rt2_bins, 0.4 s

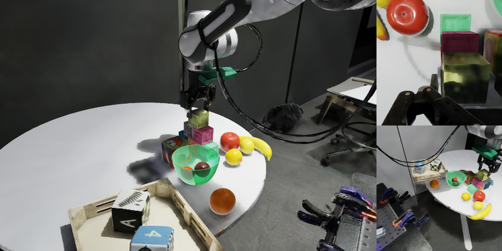R 709 -227 150, 1 0 -100, 31 95 0, 77. Camera 211 578 566, 50 -75 -44, -83 -56 0

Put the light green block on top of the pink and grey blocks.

0 113 133 174 128 128 128 35
